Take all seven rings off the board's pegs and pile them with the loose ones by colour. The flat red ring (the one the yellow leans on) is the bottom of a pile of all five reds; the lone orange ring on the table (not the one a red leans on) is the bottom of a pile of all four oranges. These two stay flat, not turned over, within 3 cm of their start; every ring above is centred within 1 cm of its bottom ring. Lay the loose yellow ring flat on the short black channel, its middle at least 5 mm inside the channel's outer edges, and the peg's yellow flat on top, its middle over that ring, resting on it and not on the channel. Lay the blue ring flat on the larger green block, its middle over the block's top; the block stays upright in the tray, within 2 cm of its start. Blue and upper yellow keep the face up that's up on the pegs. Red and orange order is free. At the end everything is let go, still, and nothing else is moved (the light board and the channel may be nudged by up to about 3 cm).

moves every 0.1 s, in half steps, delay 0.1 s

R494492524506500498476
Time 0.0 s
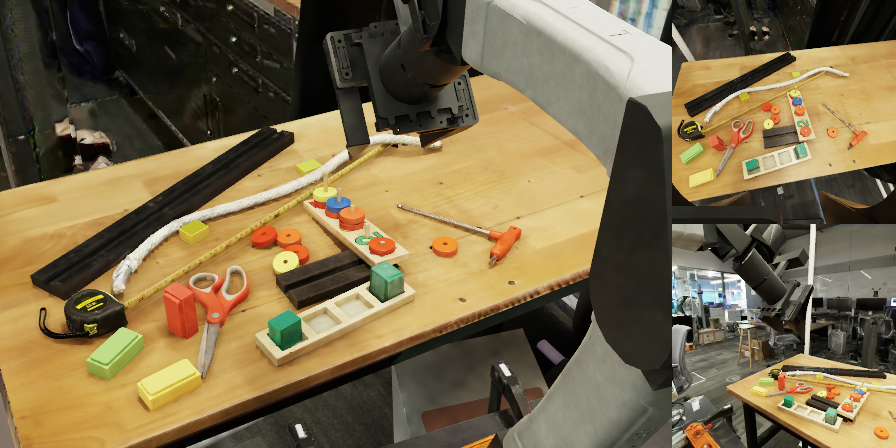C534 R509590419476564573595500532073

R489486546511500496476
R475510577509500490488
R461550593503500484509
R448590602497500480500
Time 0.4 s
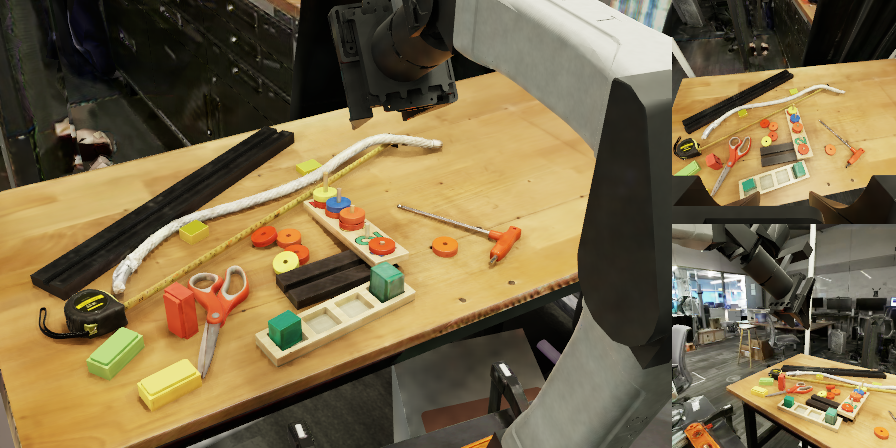C534 R505587430476557578595496532050

R443608602496500478500
R442612598499500479500
R442614591501500478500
R444624580499500479500
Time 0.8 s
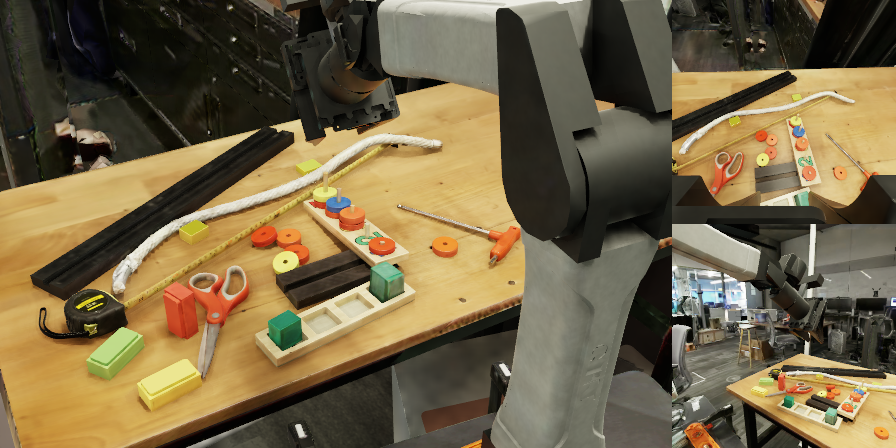C534 R494603448479558579594489533050

R442634570498500477500
R449644553494502479500
R454650542494502479500
R467638527492502479500
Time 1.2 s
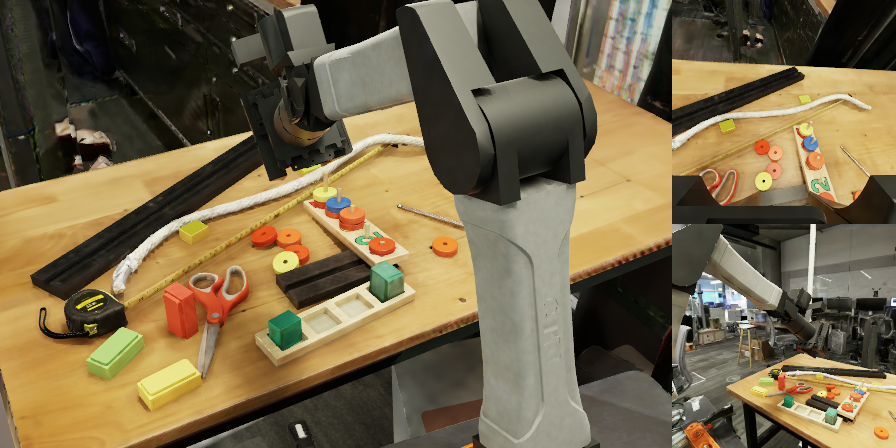C534 R483624459483559579592481533050

R478624515491500482500
R490610495488500485500
R498602482484500487500
R501576480488500490500
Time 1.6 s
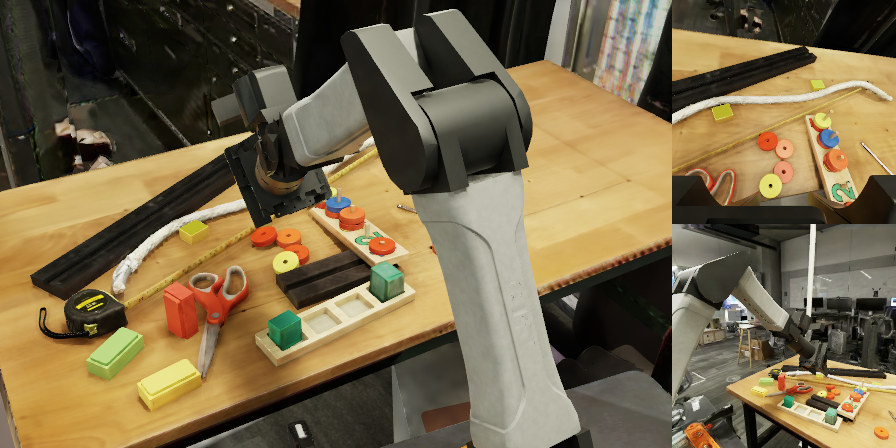C534 R481639461487563577591477534050

R502554482491500493500
R503540486494500494500
R503538484493500492500
R505540483491500493500
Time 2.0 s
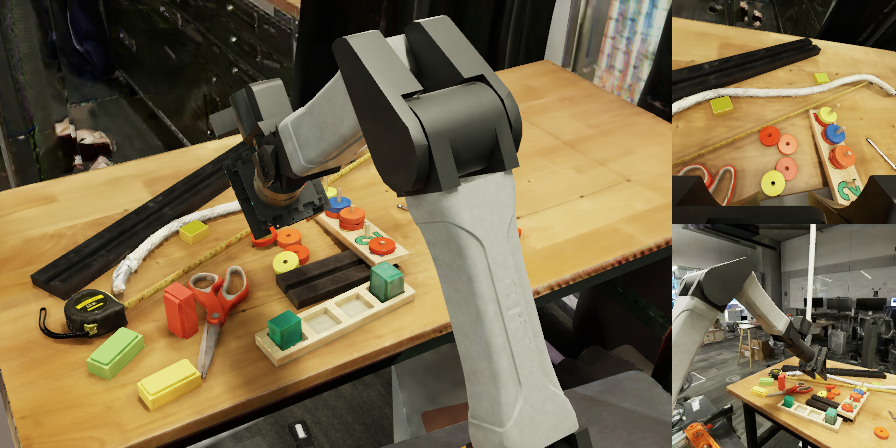C534 R480641461488564576591476534050

R503538484492500495500
R503536484492500495500
R504528488494500496500
R505518490
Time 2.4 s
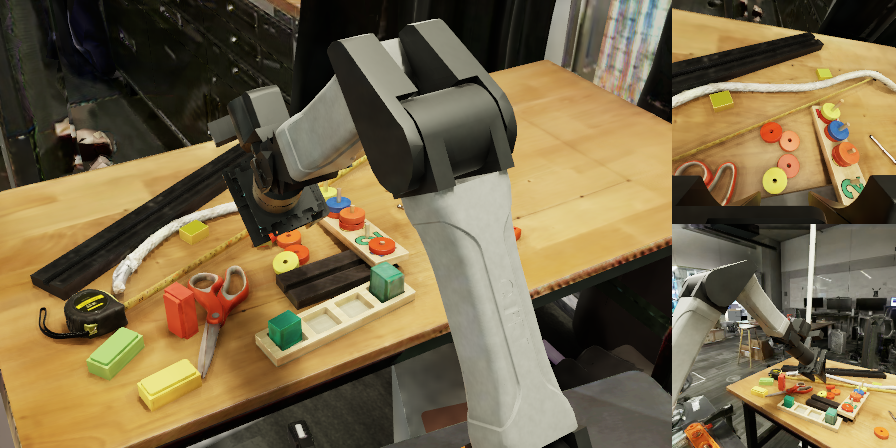C534 R480645460489565575590475535050

R505514492
R506510494
R502506495
hold
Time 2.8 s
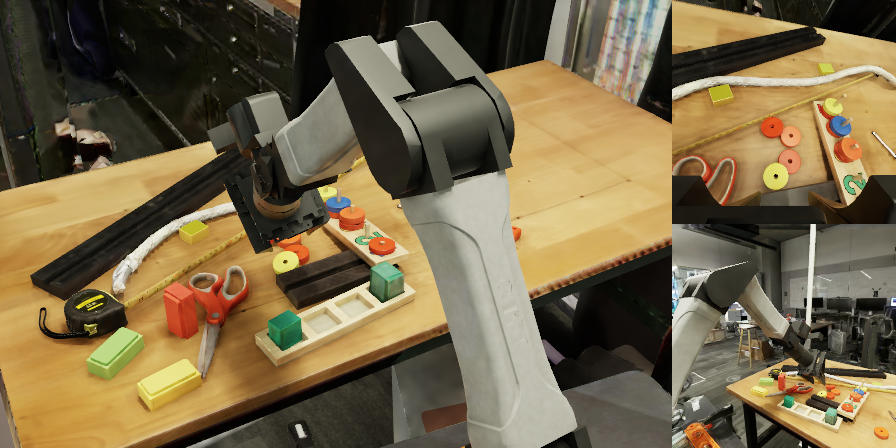C534 R481646459489566574590475535050

hold
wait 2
R497506516507502502500
R492512531514504503500
R489528540517504505500
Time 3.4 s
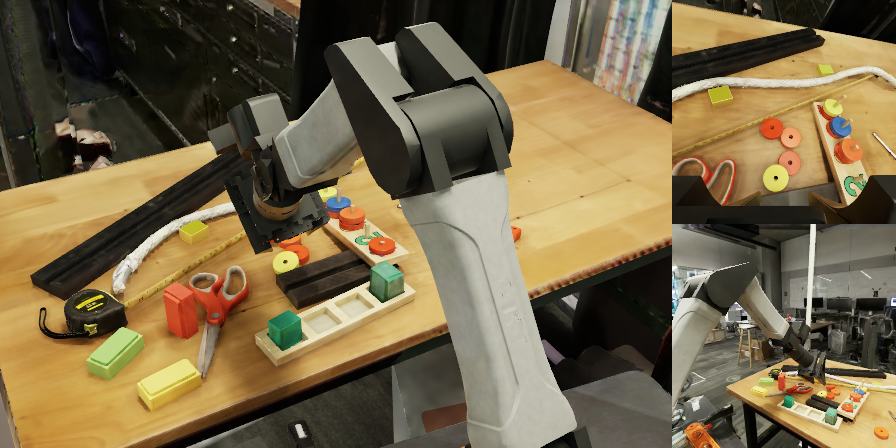C534 R480646461489563577591475533050

R489542540519504506500
R492548526511504502500
R503550508501502497500
R504544494494500496500
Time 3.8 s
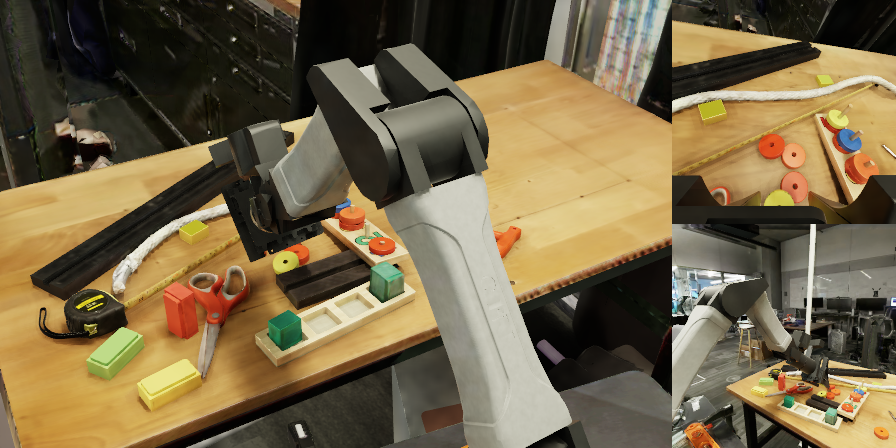C534 R478655466489557581592475530050

R501534491492498496500
R501518496
R497508499
hold
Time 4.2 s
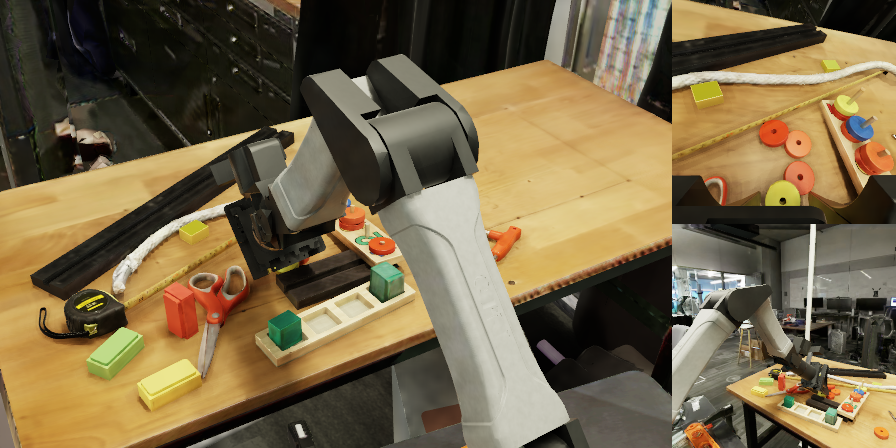C534 R479659465490560580592474531050

hold
R496500501
hold
R496498501
R496498501
R496498501
R496498501
R496498501
R496498501
R497498503
R497498503501500502479
R497498503501500502479
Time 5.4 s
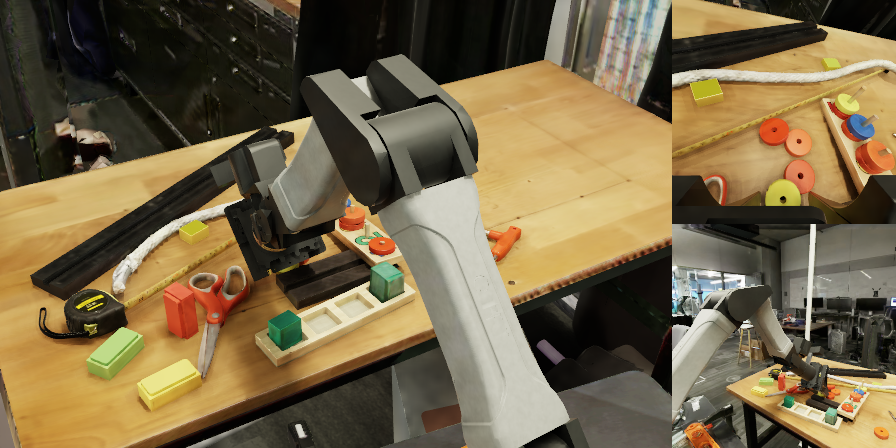C534 R479659464490560579591474531037

R497496503501500502492
R497496503503500501495
R498496505503500501495
R499496503503500501495
R492456514508500505505
R486418526516500509500
R483392530521500511500
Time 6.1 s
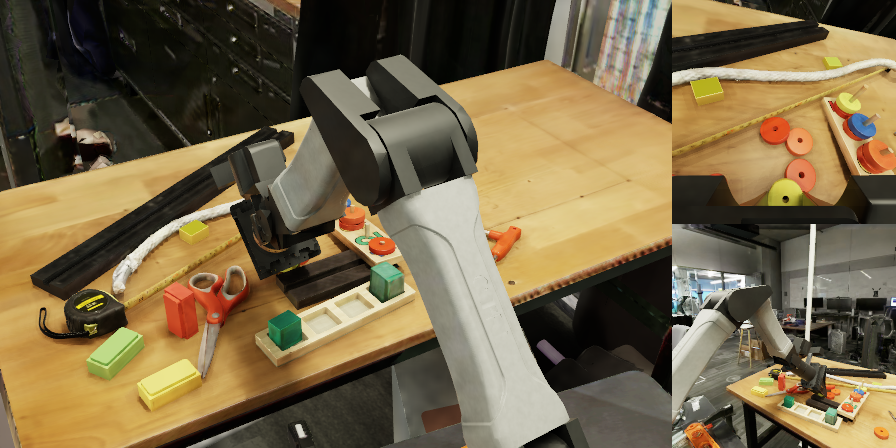C534 R479659465490560579592474531033

R482370532524500515500
R479358531526498518500
R476358528526496518500
R505396509507496519500
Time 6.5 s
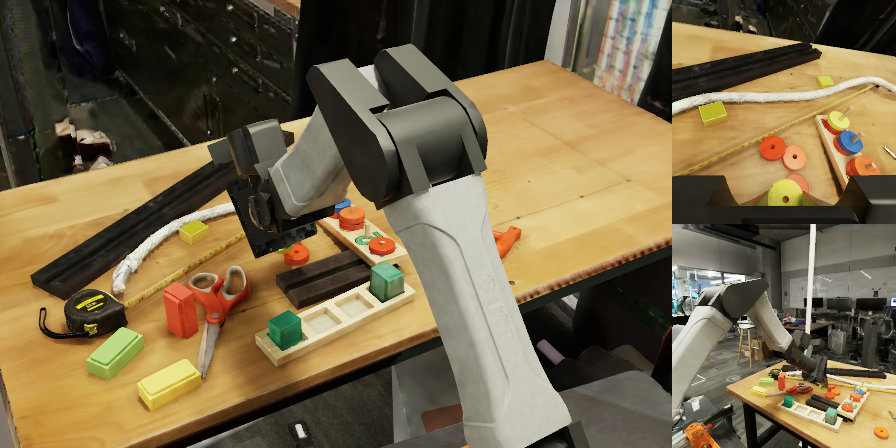C534 R477648467486554583592477530033

R536432489489498521500
R565462468471498525500
R590478461460504530500
R582532451455506523500
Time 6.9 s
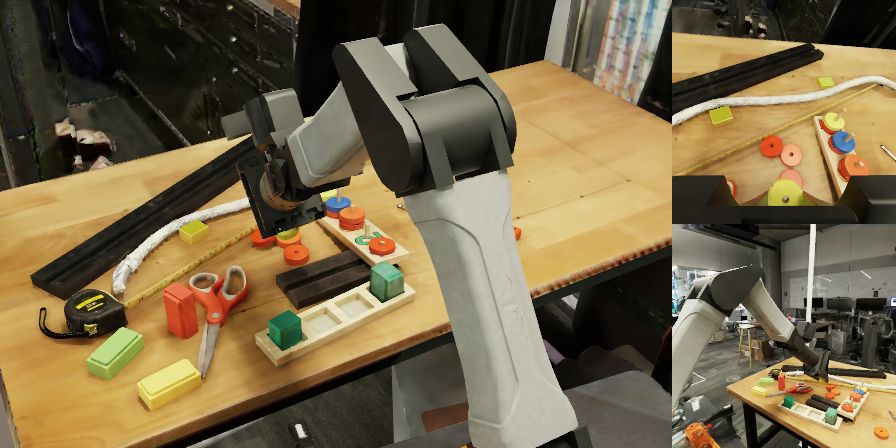C534 R484645463481565573593488534033

R557578445457504516500
R525574452470500511500
R510566458477500506500
R511544471485500501500
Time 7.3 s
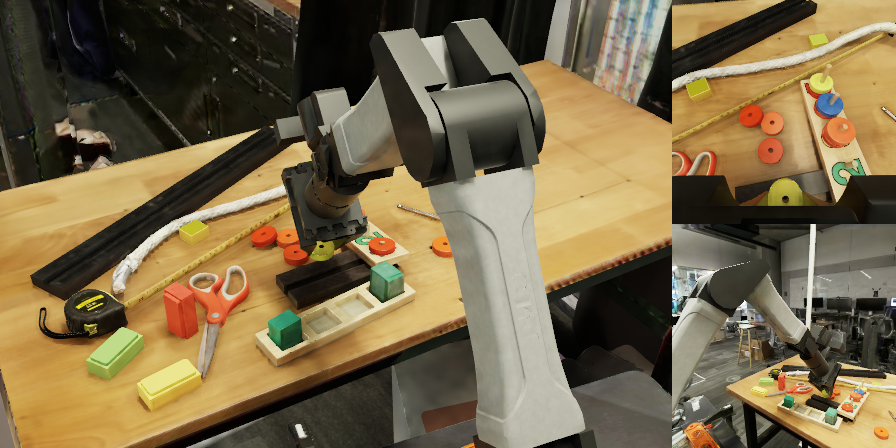C534 R491653459478575563594500534033

R512522485495502498500
R511514490
R514514491
R516514490
R516512490
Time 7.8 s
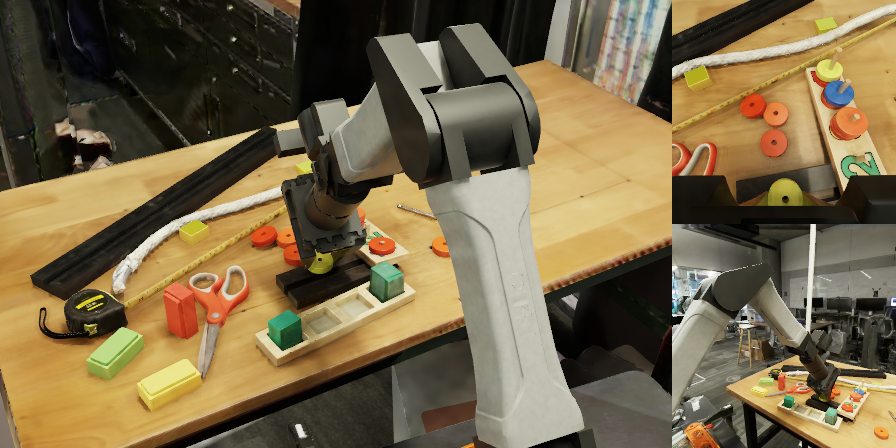C534 R490655459477576561594500534033

R516512490
R516512490
R514510491
R511506494
R506500500
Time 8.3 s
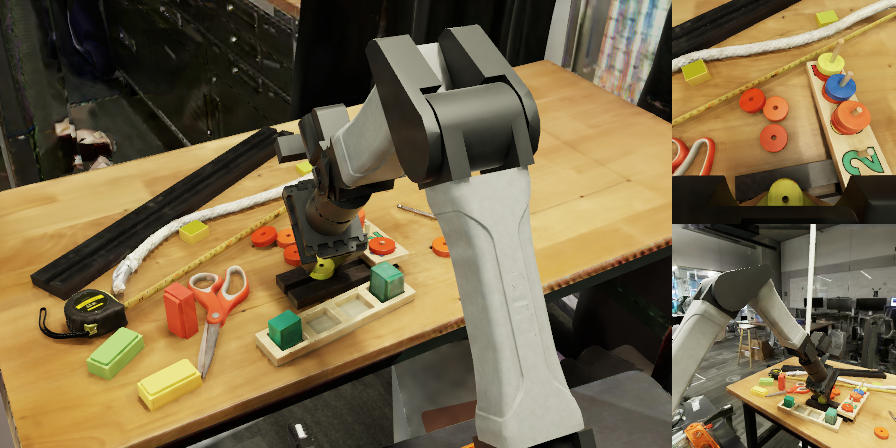C534 R491656457478576560594500534033

R504498501
R504498501
R504498501
R503496503
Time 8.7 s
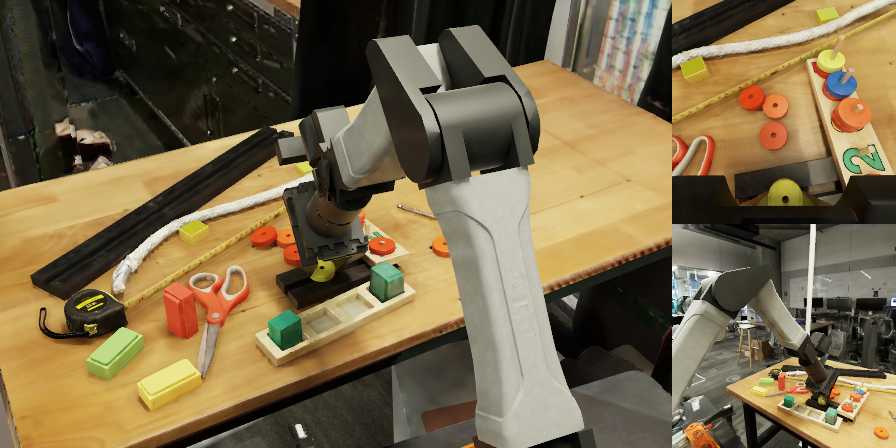C534 R491657457478577560594500534033

R503496503
R501496504
R501496504
R501496504
R501496502
R502458516511502502500
R504420528522506501500
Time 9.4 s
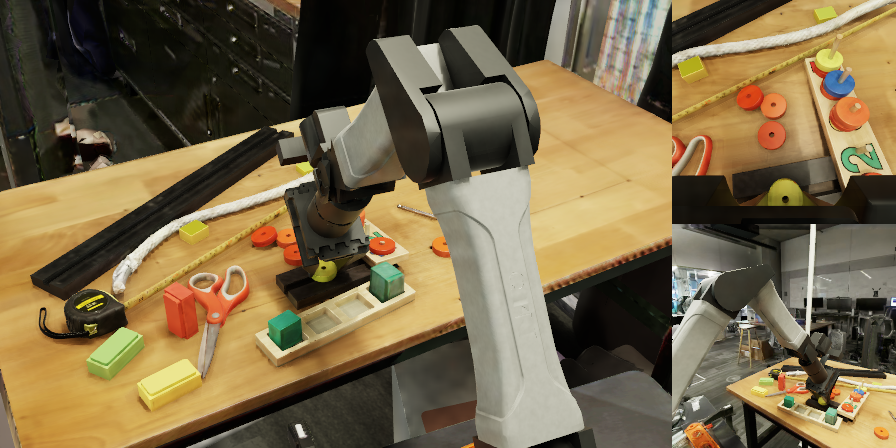C534 R492657457479576561594500533033

R502426523518504502500
R497436514512500504500
R497492499501498502500
R503542486489498498500
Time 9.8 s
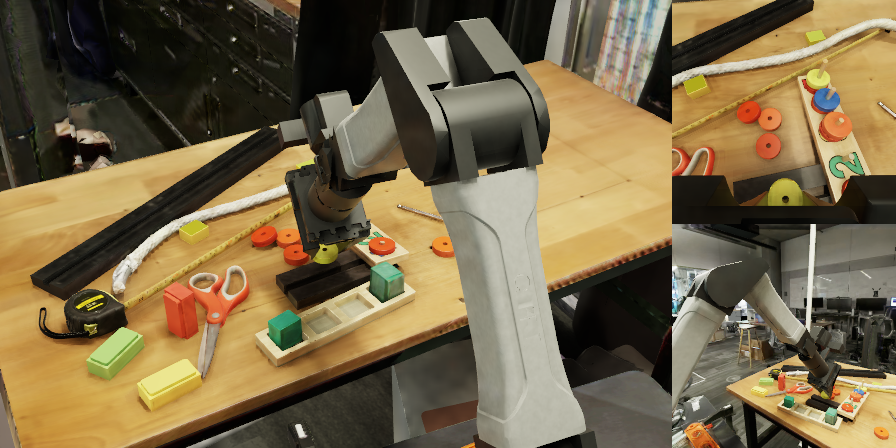C534 R492651459480573565595498532033

R502542487489498498500
R500542487490498497500
R498528490493498498500
R497516492
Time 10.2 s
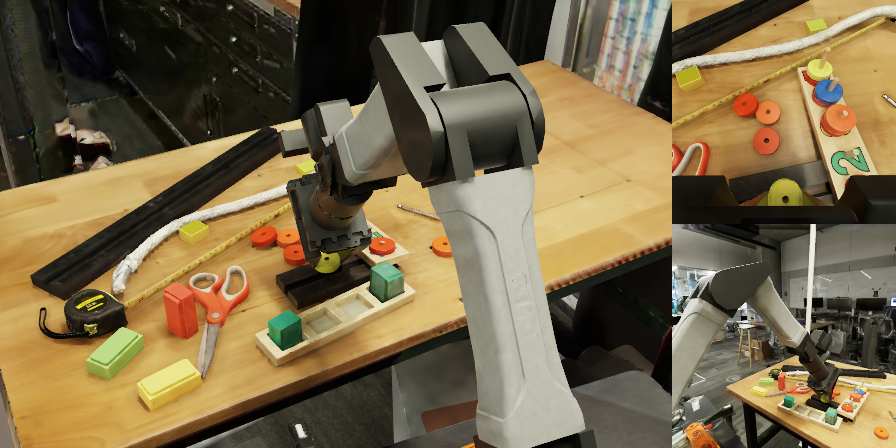C534 R493654458481575563595498532033

R497514492
R498514494
R498514494
R496512495
R497504497
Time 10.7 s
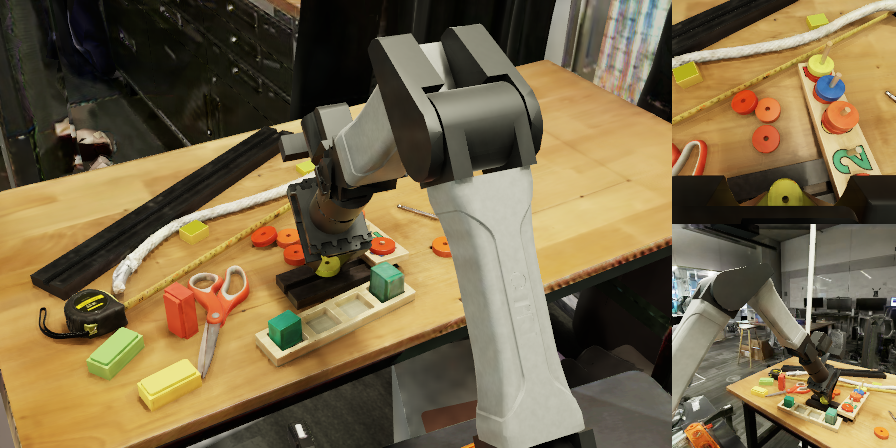C534 R493656458481576562595498532033

hold
R496498501
R496496501
R496496501
R496496501
R497496503
R497496503
R497496503
R497496503
R495460515510500505516
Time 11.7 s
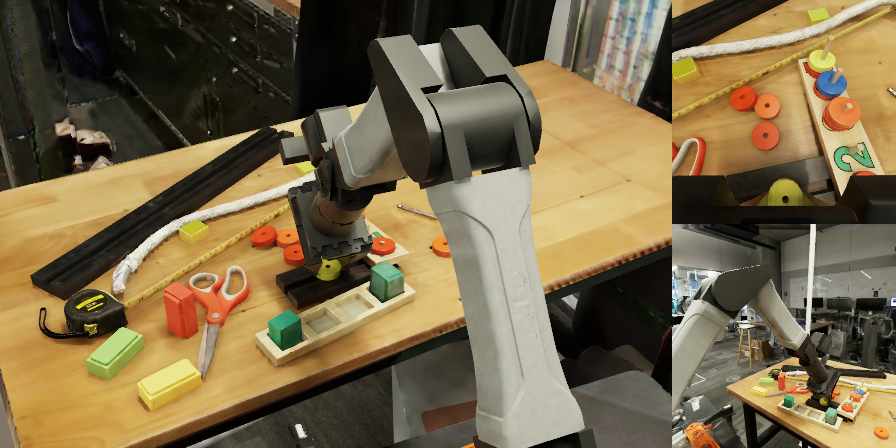C534 R493657457481577561595498532033

R491424527517500506516
R488402530522500509511
R484380533528500511500
R472410540521486505500
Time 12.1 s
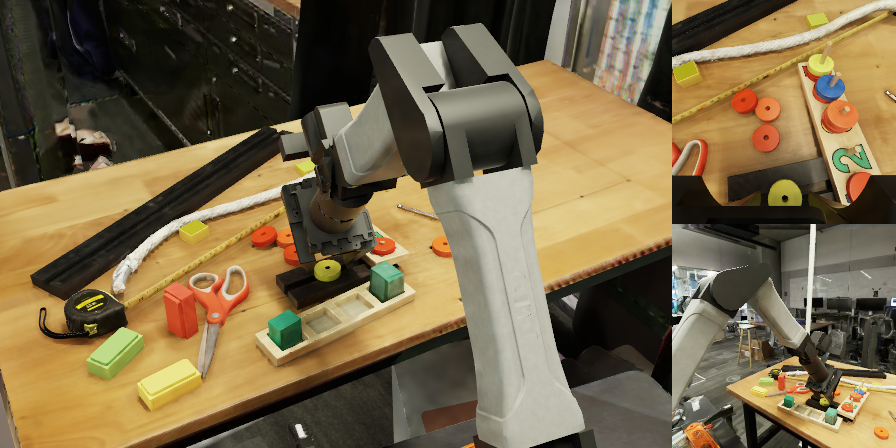C534 R493652459480574564595498532050

R463454543511472496500
R439480561508448486500
R419504574507430478500
R408520570509420478500
